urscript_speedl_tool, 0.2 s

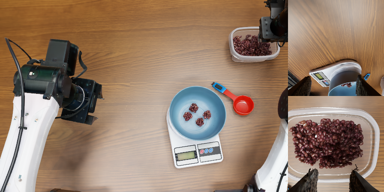R 374 783 459, 0 98 18, 100 0 2, 31. L -133 703 212, 29 95 9, 21 -15 97, 48. Camera 912, -1 95 33, 100 1 0

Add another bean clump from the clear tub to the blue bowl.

speedl(in_tool([0.001, 0.001, 0.002, 0.00, 0.00, 0.00]), a=5) # right
rq_move(163) # right
speedl(in_tool([0.000, 0.000, 0.000, 0.00, 0.00, 0.00]), a=5) # left
rq_move(117) # left
